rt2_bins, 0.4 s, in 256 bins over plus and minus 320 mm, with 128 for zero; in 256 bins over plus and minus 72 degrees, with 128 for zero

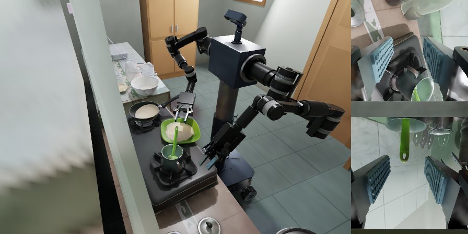R 464 217 372, 59 78 -22, -80 60 1, 44. L 489 539 365, 61 -2 -79, 76 -24 60, 39. Camera 835 1037 1057, -31 -74 -59, -92 38 0

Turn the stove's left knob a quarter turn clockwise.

0 124 124 130 128 128 128 116 128 128 128 128 128 128 133
